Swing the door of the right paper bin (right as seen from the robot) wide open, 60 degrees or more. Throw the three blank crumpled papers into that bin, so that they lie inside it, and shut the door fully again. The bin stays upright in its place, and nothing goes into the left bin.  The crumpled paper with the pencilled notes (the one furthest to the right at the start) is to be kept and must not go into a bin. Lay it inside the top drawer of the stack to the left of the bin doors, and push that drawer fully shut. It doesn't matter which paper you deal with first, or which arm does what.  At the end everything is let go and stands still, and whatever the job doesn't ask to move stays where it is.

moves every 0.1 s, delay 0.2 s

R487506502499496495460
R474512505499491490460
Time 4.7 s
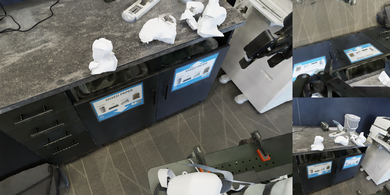C558 R567598332471596507407474474088e605524209

R469514507499490489463
R463517510499489486473
R461517513499489485483
R465514513499490486492
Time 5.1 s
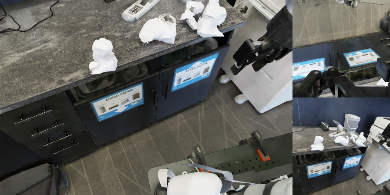C558 R560602331479598504408482465056e605521214

R464514515500489485500
R462515516500489484500
R465513515501490486500
R461515515501489486500
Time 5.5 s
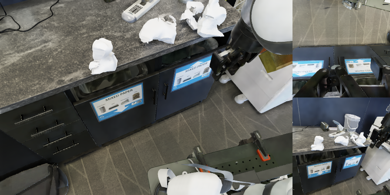C558 R550607332491600502411493455048e602515223

R459516515502488485500
R462514514502489486500
R459515514503489486500
R457516515504488486500
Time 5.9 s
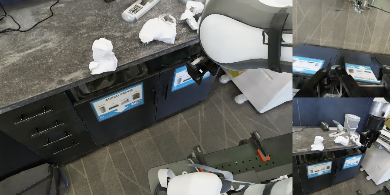C558 R540612334505600503418506444048e596509234

R461514514505490488500
R458516513506489489500
R456517512507488488500
R461514511507490490500
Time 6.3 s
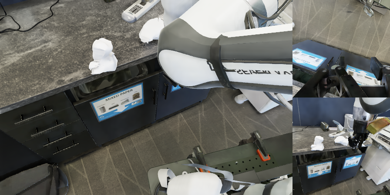C558 R529617336518598509427519434048e588506245

R458516510509489491500
R457517511510488492500
R462515510510489493500
R460517509510489495500
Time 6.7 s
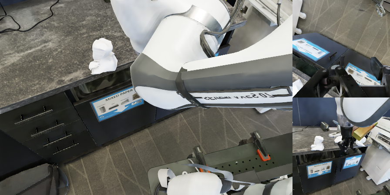C558 R517623337528594521441534427048e581505255

R457519509510488496500
R458518509509488497500
R455521508509487498500
R453522508509487499500
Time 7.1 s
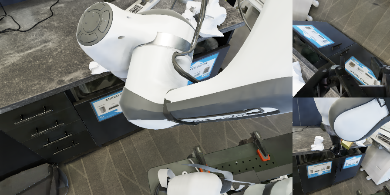C558 R507628338530589534454545423048e575506265

R453522507509487499500
R451524505509486500500
R450525505509486500500
R451525505508486501500
